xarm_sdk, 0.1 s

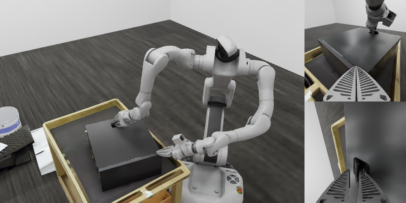R 179 -663 203, -41 -65 -64, 56 38 -74, 25. L 394 -322 197, -17 -85 -50, -98 19 0, 0. Base. Head -53 44. Camera 1518 -111 1347, -81 -18 -56, -22 98 0
right.set_servo_cartesian([178.6, -662.5, 203.4, -130.7, 12.1, 137.6])
right.set_gripper_position(175)
left.set_servo_cartesian([394.0, -322.1, 197.4, 179.6, -60.2, -100.8])
left.set_gripper_position(0)
base.move(0.0, 0.0, 0.0)
head.move(-52.8, 44.3)

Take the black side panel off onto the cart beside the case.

right.set_servo_cartesian([179.8, -663.2, 201.4, -130.6, 12.1, 137.7])
right.set_gripper_position(110)
left.set_servo_cartesian([394.9, -321.2, 194.5, 179.4, -59.9, -100.4])
base.move(-0.1, -0.1, 0.0)
